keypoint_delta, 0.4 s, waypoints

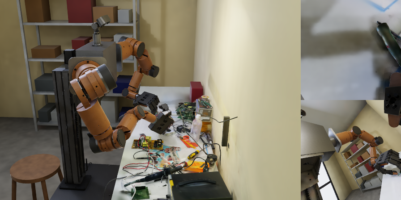R 70 742 1837, -30 -38 88, -8 -91 -41, 55, tips -96 -74 149, -106 -129 153, -83 -147 151, -37 -90 43, -19 -109 35. L 3 937 2209, 20 98 4, 97 -19 -14, 29, tips -94 79 144, -91 109 148, -64 120 140, -37 90 42, -18 109 35. Camera 951, 0 34 94, 100 0 0

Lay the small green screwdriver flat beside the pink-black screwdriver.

R500500500500496498500504502r500500500l500500499 L498480500496501500505500499i501499500m499501501r500500500l500500500
